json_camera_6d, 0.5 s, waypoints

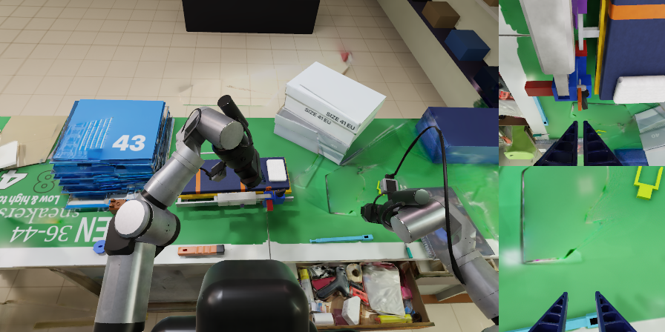R 388 156 928, -2 7 100, 99 14 1, 28. L 42 47 872, 38 50 78, -8 -82 57, 7. Camera 922, 4 -59 -81
{"right": {"position": [0.388, 0.156, 0.928], "rotation": [0.140, -0.988, 0.067, 0.990, 0.141, 0.011], "gripper": 0.028}, "left": {"position": [0.042, 0.047, 0.872], "rotation": [-0.921, 0.278, 0.273, -0.079, -0.818, 0.569], "gripper": 0.007}}

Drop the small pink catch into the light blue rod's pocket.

{"right": {"position": [0.505, 0.181, 0.962], "rotation": [0.132, -0.990, 0.059, 0.991, 0.130, -0.030], "gripper": 0.030}, "left": {"position": [0.043, 0.047, 0.871], "rotation": [-0.923, 0.273, 0.270, -0.078, -0.822, 0.564], "gripper": 0.006}}
